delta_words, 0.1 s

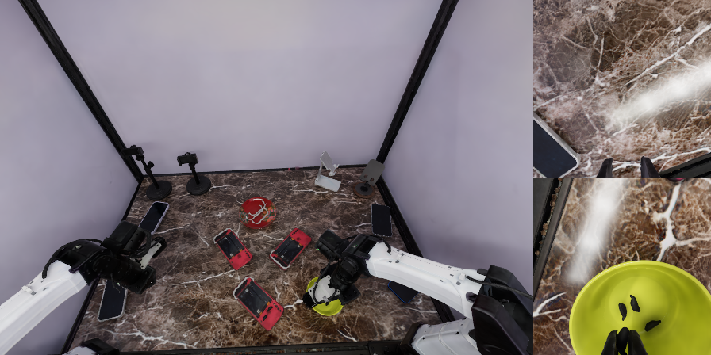R 161 759 216, -21 96 -16, -43 6 90, 8. L -366 695 246, 7 99 15, 92 0 -40, 24. Camera 826, -2 73 68, 100 3 0

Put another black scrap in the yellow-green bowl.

R left 5 down 20 away 13 tipaway 1 tipleft 1 close 8 L right 0 tipaway 0 open 1
